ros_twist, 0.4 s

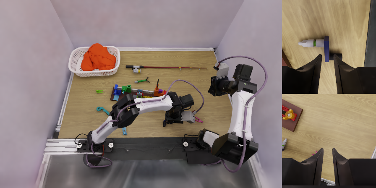R 249 -348 210, 63 21 -75, 31 -95 0, 18. L 137 -132 39, -11 -23 -97, -98 21 6, 25. Camera -183 49 938, 49 -1 -87, -1 -100 1

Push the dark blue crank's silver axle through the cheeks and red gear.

right_twist: {linear: {x: 0.000, y: 0.000, z: 0.000}, angular: {x: 0.00, y: 0.00, z: 0.00}}
right_gripper: {position: 0.018}
left_twist: {linear: {x: -0.001, y: 0.003, z: -0.025}, angular: {x: 0.01, y: -0.01, z: -0.01}}
left_gripper: {position: 0.025}
